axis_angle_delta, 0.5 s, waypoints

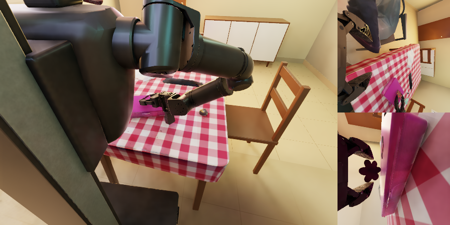R 440 -45 79, 60 71 -37, -76 65 0, 72. L 267 429 202, 74 -35 -57, -40 -91 4, 92. Camera -355 -292 631, 77 10 -63, 13 -99 0

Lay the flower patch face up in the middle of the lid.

right position: -0.1 0.0 1.1; gripper: 8.5
